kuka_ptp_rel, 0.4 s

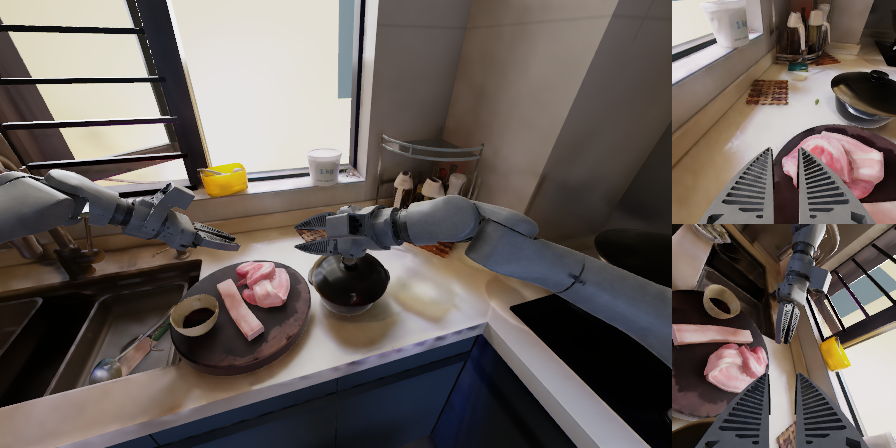R joints -10 -53 -49 -127 3 -19 34, 551 97 218, 44 79 -42, 65 4 76, 34. L joints 4 73 46 -83 -46 24 -56, 634 298 137, 45 -62 -64, -81 -58 0, 32. Base. Camera 46 23 580, 84 -1 -54, 0 -100 1

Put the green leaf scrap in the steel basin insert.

R: GRIP(34.8)
L: GRIP(34.0)
SET_base({forward -1.4, left 3.2, turn_left -2.35})
